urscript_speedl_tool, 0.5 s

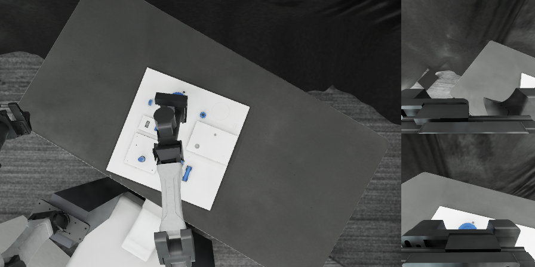R -79 1136 156, 10 56 82, 99 0 -11, 30. L -528 973 91, -10 67 73, 99 3 11, 74. Camera 1194, 0 100 5, 100 0 0

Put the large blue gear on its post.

speedl(in_tool([-0.033, -0.003, 0.019, 0.02, -0.07, 0.00]), a=5) # right
rq_move(206) # right
speedl(in_tool([0.000, 0.000, 0.000, 0.00, 0.00, 0.00]), a=5) # left
rq_move(0) # left
